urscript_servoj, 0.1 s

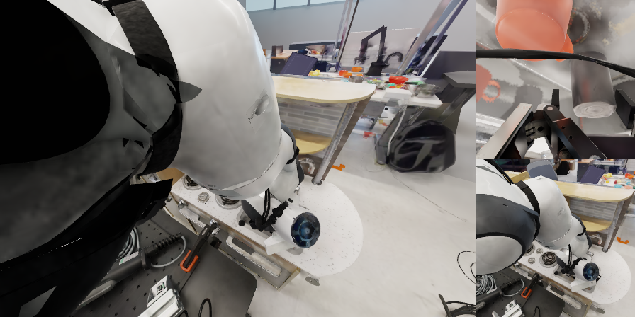R joints -33 67 10 -94 70 152 -143, 591 -179 -18, 39 42 -82, -74 68 0, 60. Camera 291 -296 574, 58 44 -68, 55 -83 -7
servoj([-0.5752, 1.1745, 0.1702, -1.6320, 1.2260, 2.6580, -2.4949])
rq_move(81)

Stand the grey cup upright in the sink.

servoj([-0.5891, 1.0564, 0.1546, -1.7517, 1.2117, 2.6480, -2.4806])
rq_move(79)
